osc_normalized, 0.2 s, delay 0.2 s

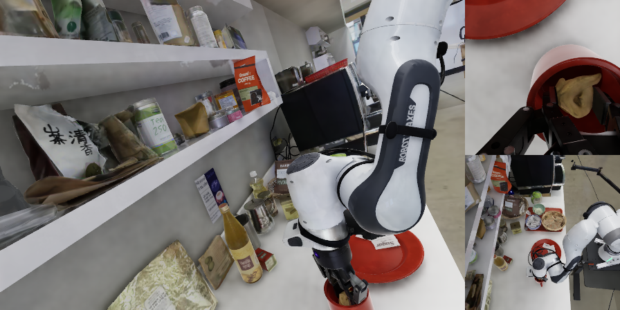R 531 227 55, 0 1 -100, -79 61 0, 41. Camera 391 630 548, 57 -80 -21, -80 -48 -36

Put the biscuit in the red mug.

[0.000, 0.000, 0.000, 0.000, 0.000, 0.000, 1.00]
